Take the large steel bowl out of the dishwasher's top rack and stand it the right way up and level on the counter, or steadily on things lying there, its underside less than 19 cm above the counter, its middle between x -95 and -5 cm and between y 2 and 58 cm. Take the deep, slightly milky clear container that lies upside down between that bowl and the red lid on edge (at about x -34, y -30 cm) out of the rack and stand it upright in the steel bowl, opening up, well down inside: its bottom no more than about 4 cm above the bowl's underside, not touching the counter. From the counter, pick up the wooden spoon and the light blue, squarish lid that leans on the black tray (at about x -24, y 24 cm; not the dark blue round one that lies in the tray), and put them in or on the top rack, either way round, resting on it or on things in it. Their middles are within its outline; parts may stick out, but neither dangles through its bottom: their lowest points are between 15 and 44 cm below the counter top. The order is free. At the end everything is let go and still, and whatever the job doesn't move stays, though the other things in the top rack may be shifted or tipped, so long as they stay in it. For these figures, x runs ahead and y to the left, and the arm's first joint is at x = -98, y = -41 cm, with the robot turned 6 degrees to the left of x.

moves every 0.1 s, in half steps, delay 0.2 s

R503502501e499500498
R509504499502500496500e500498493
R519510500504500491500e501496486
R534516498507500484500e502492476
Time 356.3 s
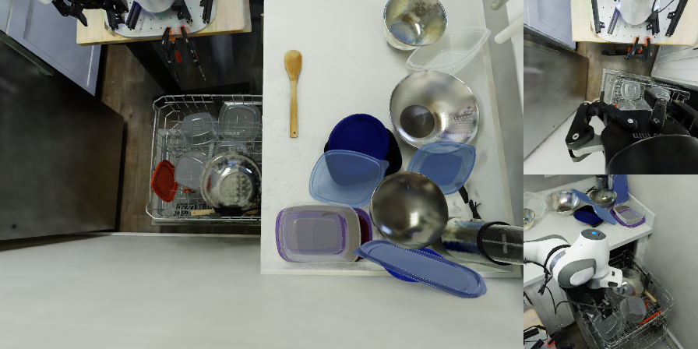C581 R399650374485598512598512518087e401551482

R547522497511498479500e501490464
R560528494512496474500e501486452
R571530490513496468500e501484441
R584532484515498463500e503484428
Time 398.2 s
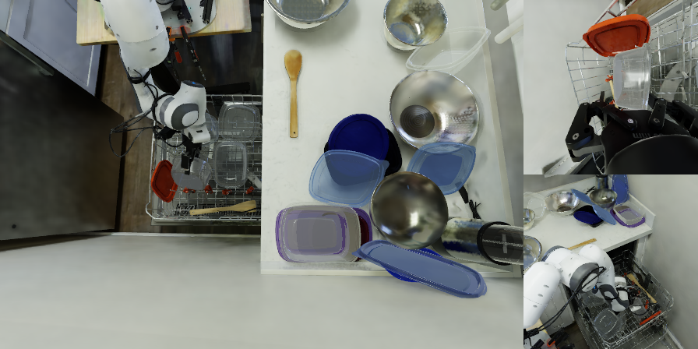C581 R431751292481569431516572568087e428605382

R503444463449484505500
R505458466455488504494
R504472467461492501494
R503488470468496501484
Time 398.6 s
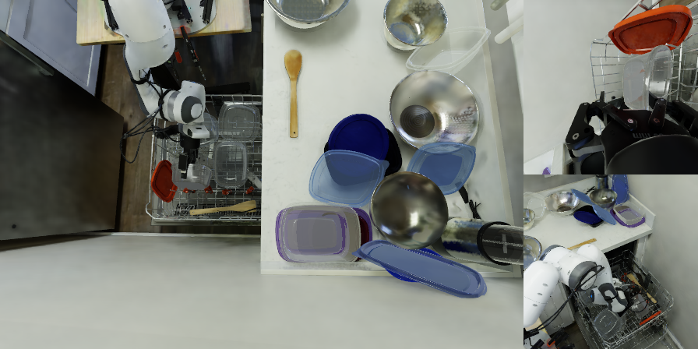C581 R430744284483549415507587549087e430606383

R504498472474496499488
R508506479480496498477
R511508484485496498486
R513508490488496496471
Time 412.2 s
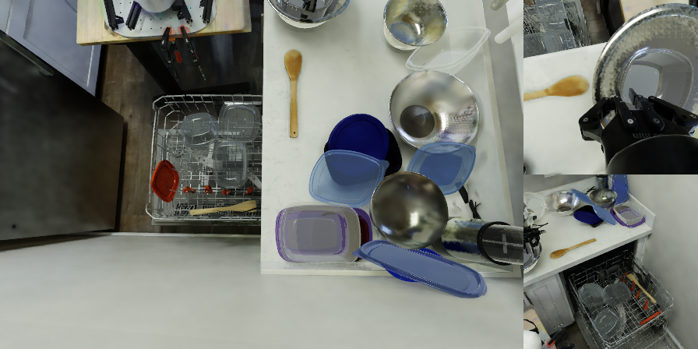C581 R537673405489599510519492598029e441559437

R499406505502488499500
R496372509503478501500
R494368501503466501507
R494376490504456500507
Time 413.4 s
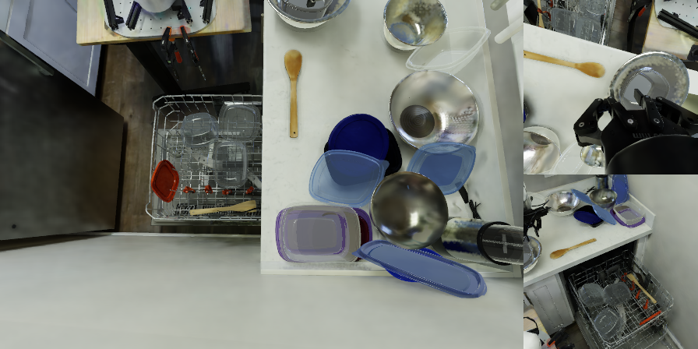C581 R534650394492600503473495596052e433555440

R505504427506438499510
R506508426505438497506
R508516425507440496510
R510522424506440494506
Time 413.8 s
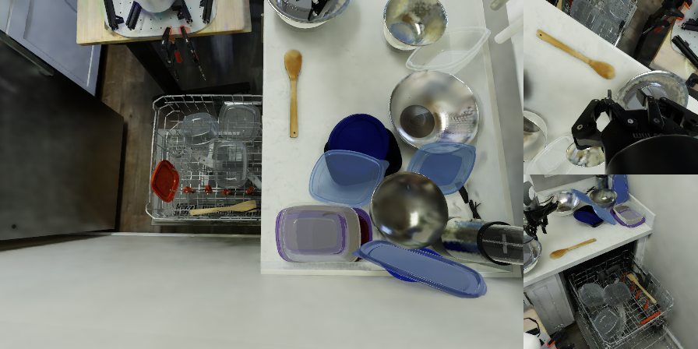C581 R532650384492600501448495585062e434556437

R510532421506438494500
R510538421506438494500
R512546420506438494500
R513552422506438494500
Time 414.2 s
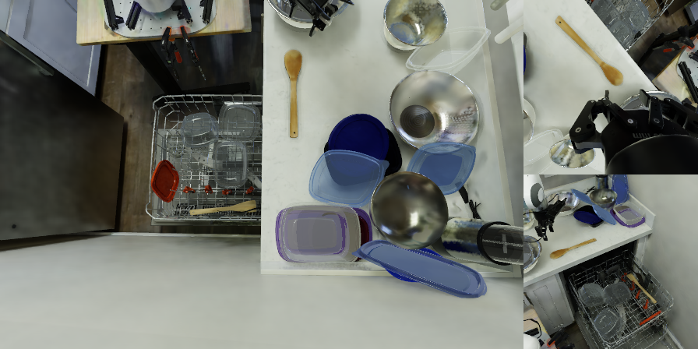C581 R531654374493600500426495567070e435557433

R513560422506440494500
R513566422506440494500
R515550440506456494500
R517546443506458494500e527534460
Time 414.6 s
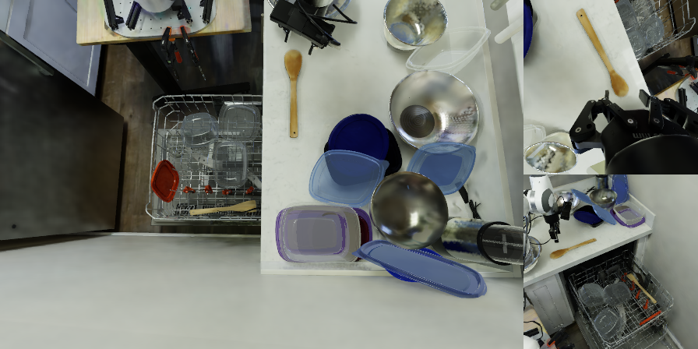C581 R529662364495600498411496545070e437560428

R517542447506460494500e524532462
R517538447506460494500
R518530461506470494500
R518528464506474494500
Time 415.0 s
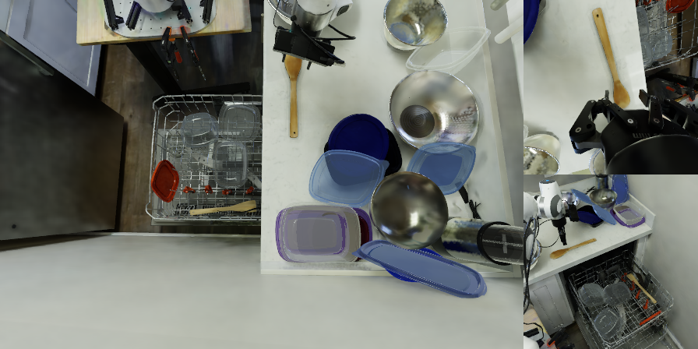C581 R528669356496600498404497526070e439563424

R516524465506476494500
R514522466506478494500
R514520466506480494500
R513520468506482494500
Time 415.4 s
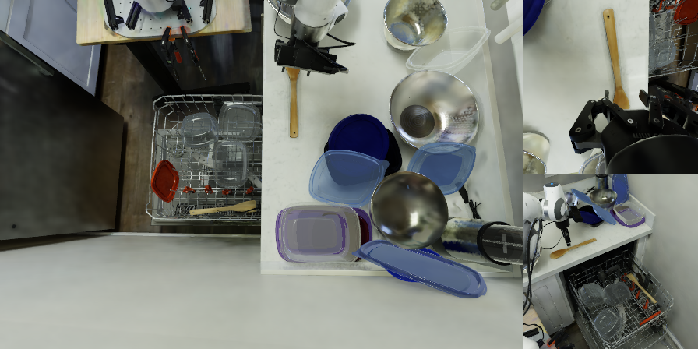C581 R528673353497600498401498515070e440565422

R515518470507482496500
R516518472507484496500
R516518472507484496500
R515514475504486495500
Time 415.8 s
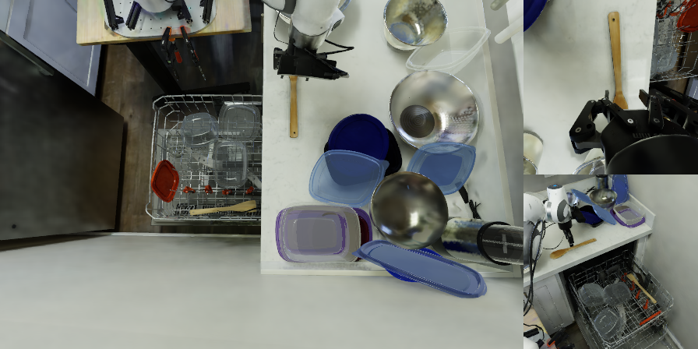C581 R528676350498600498400498509070e441566420

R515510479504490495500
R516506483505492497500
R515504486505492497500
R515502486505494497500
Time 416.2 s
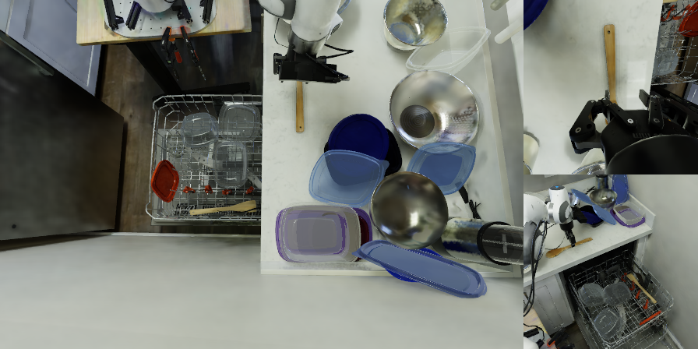C581 R528677349499600498400499505070e441567419

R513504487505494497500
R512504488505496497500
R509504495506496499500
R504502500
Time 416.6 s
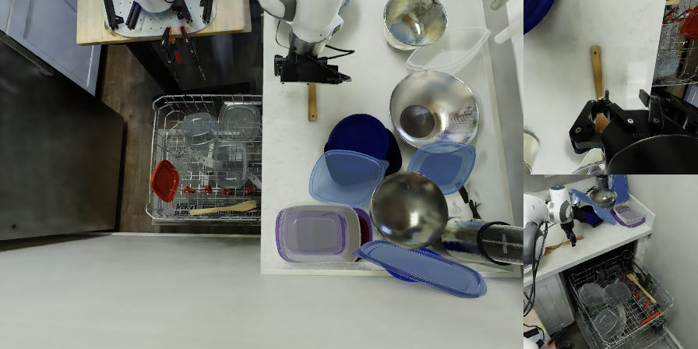C581 R529677347499600498400499503070e442568418

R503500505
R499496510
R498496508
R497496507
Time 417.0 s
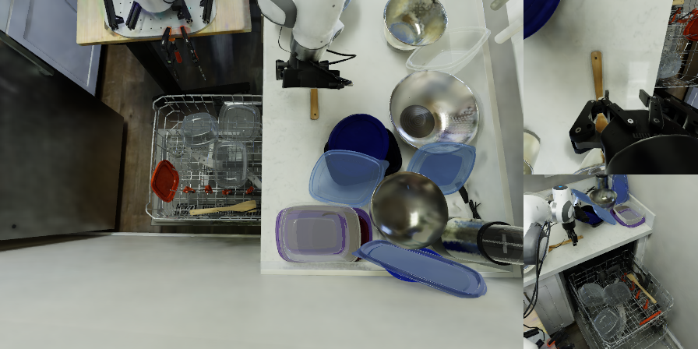C581 R530678346500600499400500501070e442570416

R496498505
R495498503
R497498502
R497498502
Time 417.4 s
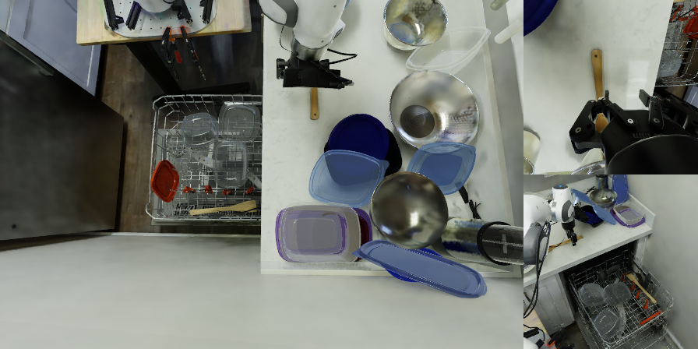C581 R530678346500600500400500502070e442570416

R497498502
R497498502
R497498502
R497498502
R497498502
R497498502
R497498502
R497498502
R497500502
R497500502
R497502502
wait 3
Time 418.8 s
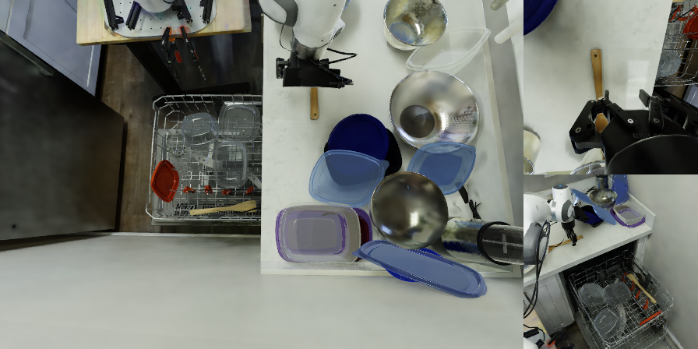C581 R530678347500600500400500501070e442570416

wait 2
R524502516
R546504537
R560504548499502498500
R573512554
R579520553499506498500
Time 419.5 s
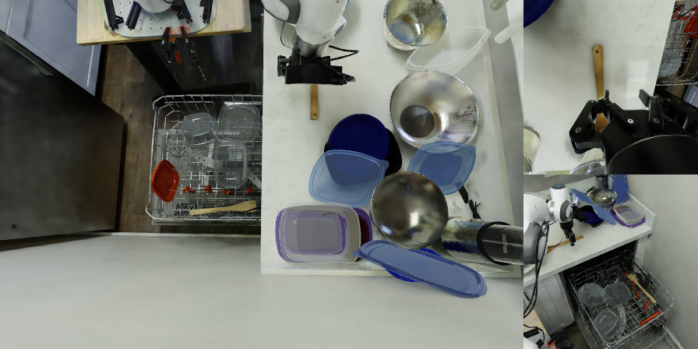C581 R532678350500600501400500500070e443569417

R566522535497506499500
R557534521497506499500
R551546507497506499500
R541552491497506499500
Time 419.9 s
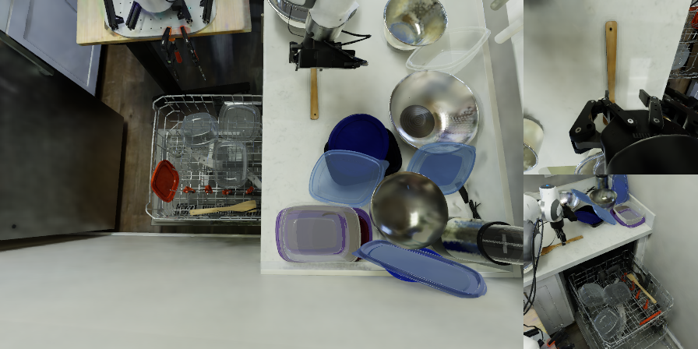C581 R540679360499600501400499500070e446570420

R536556483496506498500
R532550476495504496500
R529542475493504497500
R528532476493504497500
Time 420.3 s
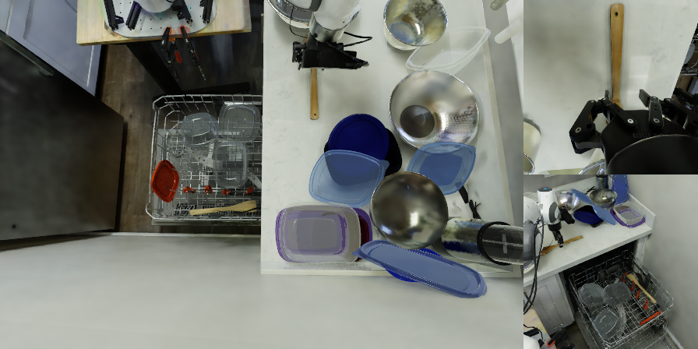C581 R542684363499600502400499501070e448572419

R525524475493504497500
R525518475493504497460
R525514475493504497460
R524514478493504497460
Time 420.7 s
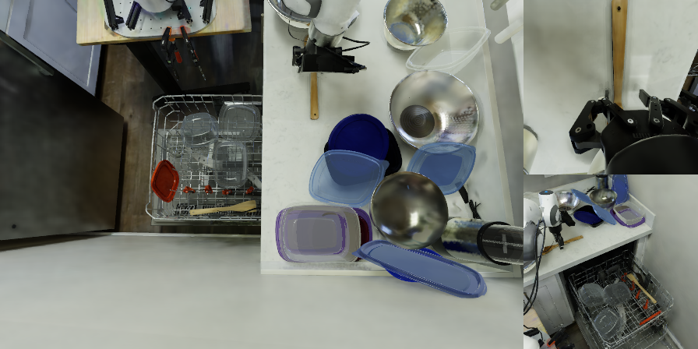C581 R543687363499600502400499501068e450574418

R524512478493504497460
R524514478493504497460
R522512482496502498462
R517510490497502499472
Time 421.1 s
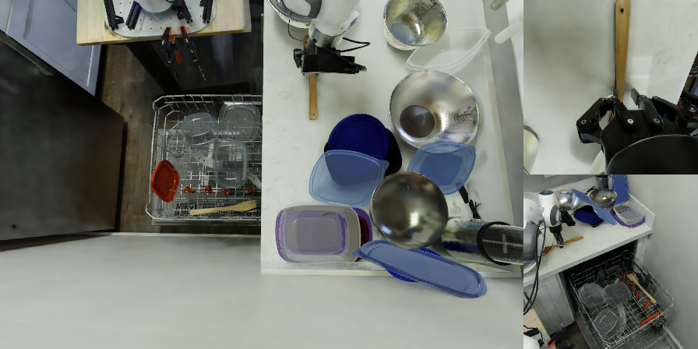C581 R543688362499600501400499502033e450574418

R511508495500500500479
R505508501500500500479
R502508503503500501479
R499508505
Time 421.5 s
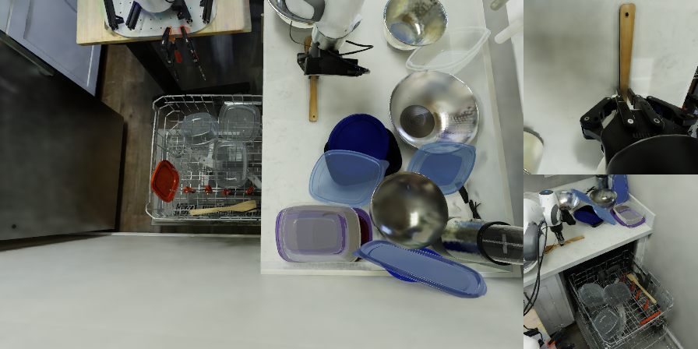C581 R546688359500600499400500503020e451576417

R497508507
R496508505
R494508506
R495498496
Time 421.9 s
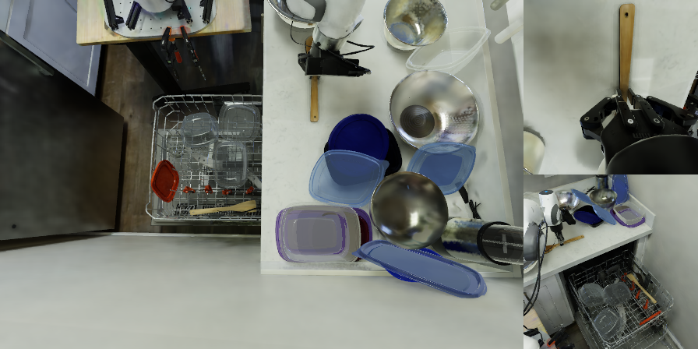C581 R546688359501600499400501503020e451576417

R494490487
R489476460
R484464439
R480460437
R465434423
R452410414504494502490
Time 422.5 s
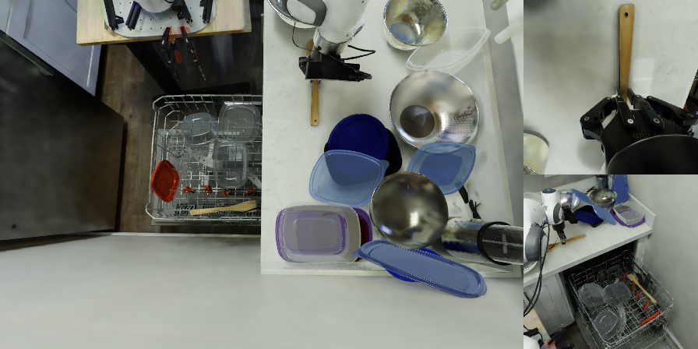C581 R547687354501600499400501505020e451578415

R459420436504494502490
R470440462504494502490
R481462493504494502490
R488476512504492502490
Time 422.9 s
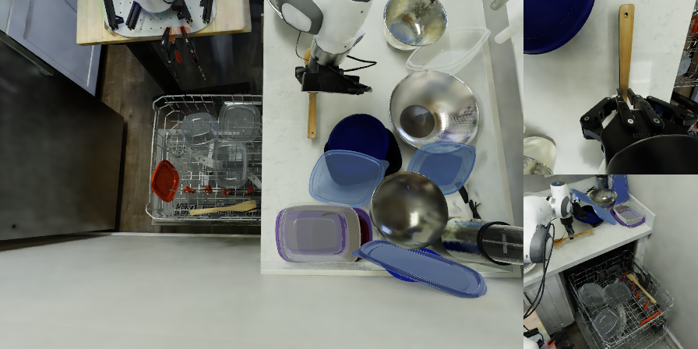C581 R542679342501600498400501506020e450579412

R488480514504492502490
R488480514504492502490
R487480510504494502490
R489480509
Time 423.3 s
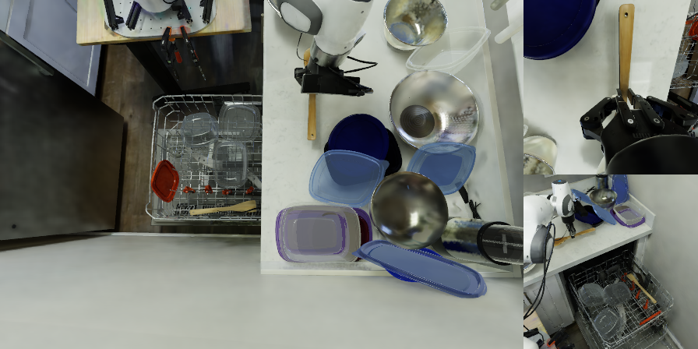C581 R542678341501600498400501505020e449578412

R493484507
R495492503
R497500502
R496506500
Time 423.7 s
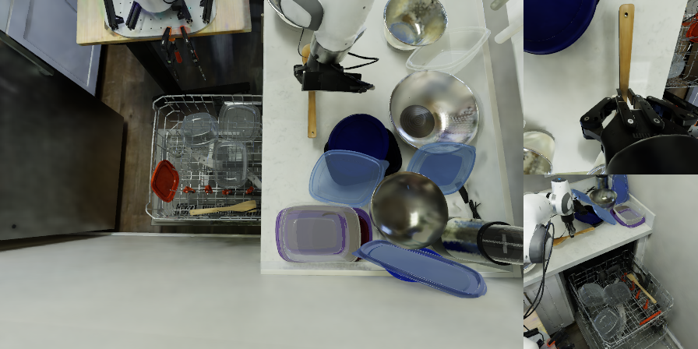C581 R541675342500600499400500502020e449577412

R497508502
R497506502
R499506503
hold
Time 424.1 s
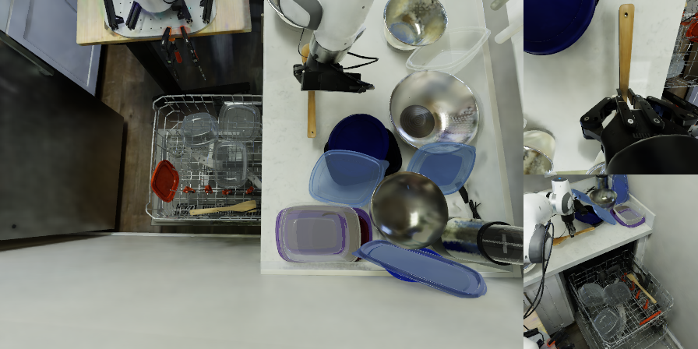C581 R540675342500600500400500503020e448577413

hold
hold
hold
hold
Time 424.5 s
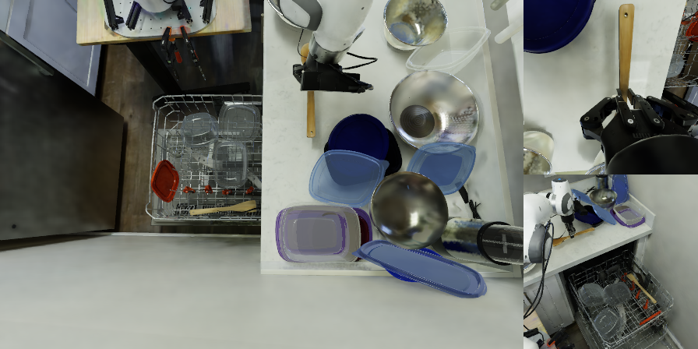C581 R540675342499600500400499502020e448577413

hold
hold
hold
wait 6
R472492489498506501490
